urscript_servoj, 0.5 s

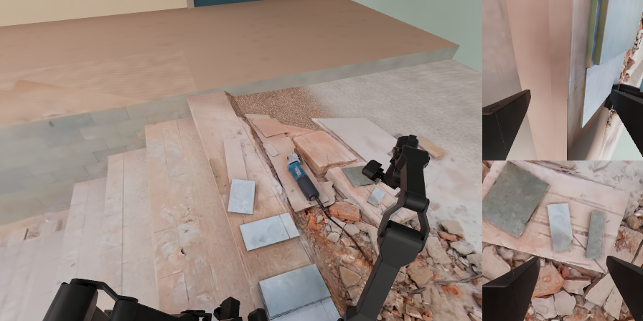R joints -26 131 123 -63 6 19, 461 -551 113, 24 -24 -94, -72 -69 -1, 69. L joints -90 99 34 23 -10 -102, 27 -90 13, 17 -73 -67, 20 -64 74, 86. Camera -84 -51 828, 69 3 -73, 4 -100 -1
servoj([-0.4521, 2.2883, 2.1484, -1.0962, 0.1119, 0.3376]) # right
rq_move(50) # right
servoj([-1.5718, 1.7361, 0.5894, 0.4042, -0.1755, -1.7824]) # left
rq_move(0) # left

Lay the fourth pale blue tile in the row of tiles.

rq_move(48) # right
servoj([-1.3296, 1.7417, 0.6791, 0.2446, -0.0626, -1.6370]) # left
